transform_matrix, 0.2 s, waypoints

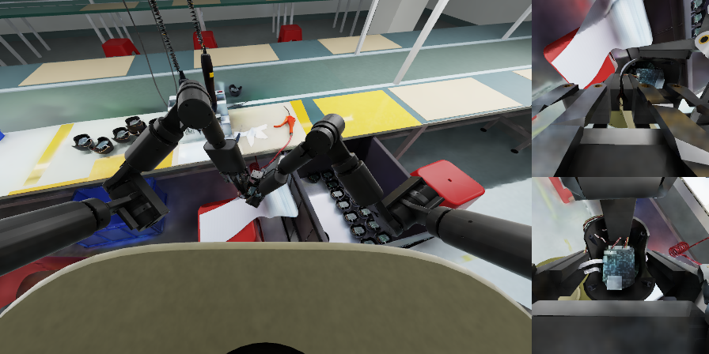R 458 48 84, 15 48 -87, 96 -28 0, 69. L 468 85 105, -5 -21 -98, -22 -95 21, 3. Base. Camera 117 0 645, 59 0 -81, 0 -100 0
right matrix: 0.244 0.959 0.146 0.458 0.832 -0.285 0.477 0.048 0.499 0.005 -0.867 0.084; gripper: 0.069
left matrix: 0.973 -0.225 -0.052 0.468 -0.231 -0.951 -0.206 0.085 -0.003 0.212 -0.977 0.105; gripper: 0.003
base: 0.000 0.000 0.000

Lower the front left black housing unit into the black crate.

right matrix: 0.244 0.959 0.146 0.458 0.831 -0.284 0.477 0.048 0.499 0.004 -0.867 0.084; gripper: 0.066
left matrix: 0.973 -0.225 -0.051 0.468 -0.231 -0.951 -0.206 0.085 -0.002 0.212 -0.977 0.106; gripper: 0.016
